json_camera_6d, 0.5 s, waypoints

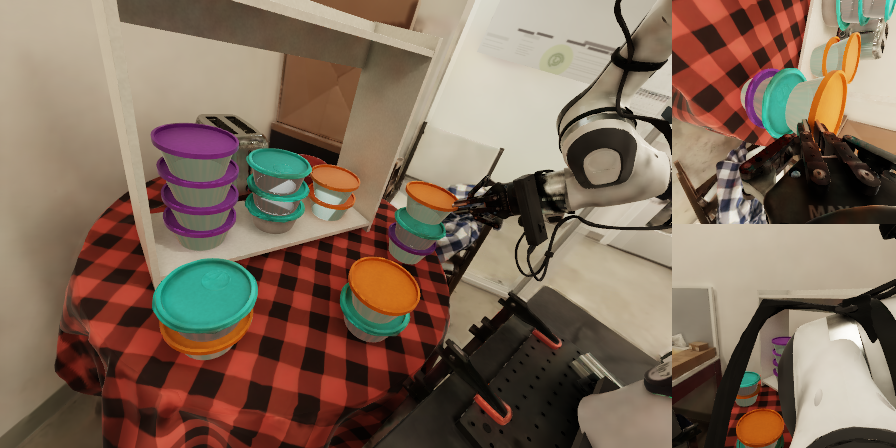R 305 -41 709, -74 13 66, -31 -94 -17, 11. Camera 494, 24 -80 -56
{"arm": {"position": [0.305, -0.041, 0.709], "rotation": [-0.600, 0.330, -0.729, -0.311, -0.935, -0.168], "gripper": 0.011}}

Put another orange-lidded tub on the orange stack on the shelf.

{"arm": {"position": [0.180, -0.090, 0.639], "rotation": [-0.506, 0.387, -0.771, -0.340, -0.911, -0.233], "gripper": 0.000}}
